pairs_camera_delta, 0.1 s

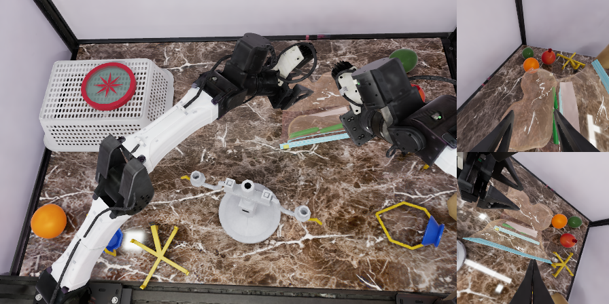R 259 -82 708, 2 -24 97, 83 -54 -14, 0. L 173 -161 826, 86 -9 50, 34 84 -42, 59. Camera 850, -7 -41 -91

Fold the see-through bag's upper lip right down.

R: position x=-17 y=-6 z=+17 rotation rx=-11.5 ry=-5.4 rz=+18.6 | L: position x=+0 y=-8 z=-1 rotation rx=+0.9 ry=+2.2 rz=-1.1 grip=+1
